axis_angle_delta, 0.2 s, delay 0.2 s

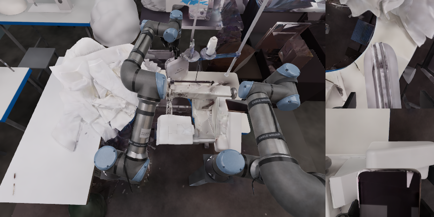R 311 -440 344, -1 17 -99, -100 0 1, 81. L 783 -34 275, 0 0 -100, 91 41 -1, 87. Camera -162 24 1166, 48 1 -88, 3 -100 0

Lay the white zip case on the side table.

right rotation: 0.70 0.54 0.46 0.1; gripper: 4.1
left position: -0.9 0.2 -5.4; rotation: 0.07 0.03 1.00 2.8; gripper: 8.8
